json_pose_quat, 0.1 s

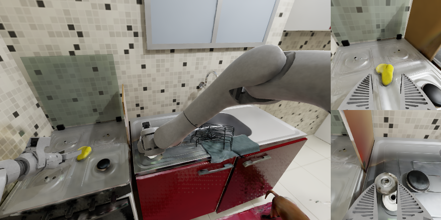R 601 132 73, 67 19 -71, 30 -95 3, 53. L 519 503 96, 81 1 -59, 1 -100 1, 78. Base. Camera 48 25 616, 87 1 -50, 1 -100 0
{"right": {"position": [0.601, 0.132, 0.073], "rotation": [0.044, -0.914, -0.145, -0.375], "gripper": 0.053}, "left": {"position": [0.519, 0.503, 0.096], "rotation": [0.000, -0.891, -0.008, -0.455], "gripper": 0.078}, "base": [0.000, 0.000, 0.000]}

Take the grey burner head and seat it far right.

{"right": {"position": [0.593, 0.140, 0.081], "rotation": [0.063, -0.892, -0.206, -0.398], "gripper": 0.041}, "left": {"rotation": [0.000, -0.890, -0.008, -0.455]}}
